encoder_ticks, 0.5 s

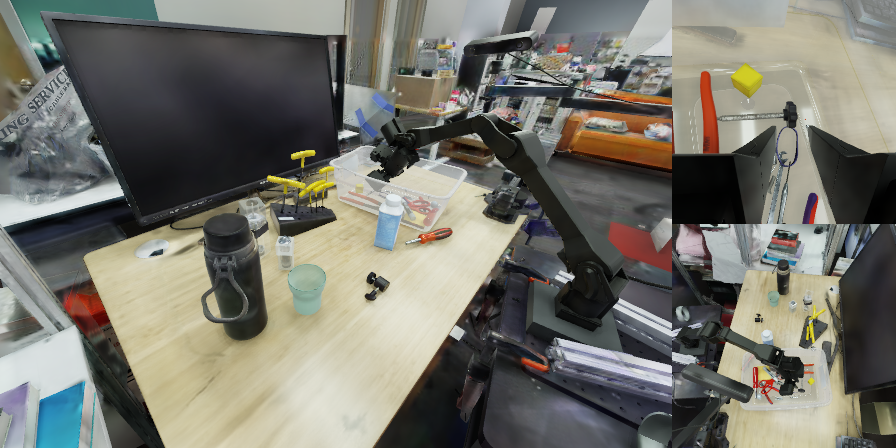R joints -23 144 118 -27 11 -15, 560 -272 69, 47 -41 -78, -29 -91 30, 29. Camera 231 575 463, 43 -71 -55, -84 -55 5
1788,3682,3393,1735,2174,1881,29

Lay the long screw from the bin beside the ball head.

1778,3775,3497,1726,2168,1870,30
